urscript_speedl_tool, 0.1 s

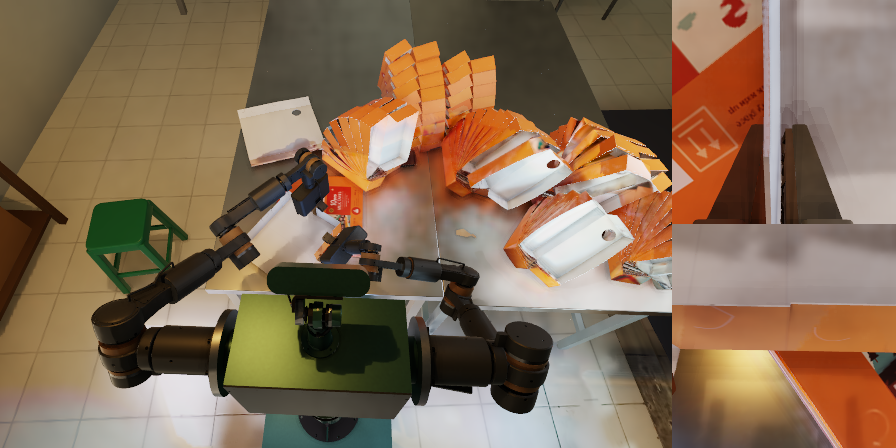R -21 1103 560, -41 81 41, 60 -9 79, 71. L -72 1131 717, 9 99 -7, -62 1 -79, 2. Camera 1195, 0 86 51, 100 0 0

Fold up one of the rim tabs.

speedl(in_tool([-0.017, -0.051, -0.020, 0.00, 0.00, 0.00]), a=5) # right
rq_move(0) # right
speedl(in_tool([0.000, 0.000, 0.000, 0.00, 0.00, 0.00]), a=5) # left
rq_move(255) # left
